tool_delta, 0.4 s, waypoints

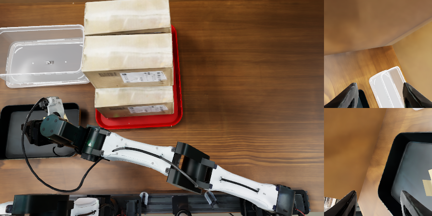R -399 772 191, -90 35 27, 43 85 32, 46. L -588 524 83, -54 44 72, 36 -65 67, 46. Camera 920, -2 95 30, 100 2 0

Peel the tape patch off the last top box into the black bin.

R496508503499499500501 L500500500500500500501
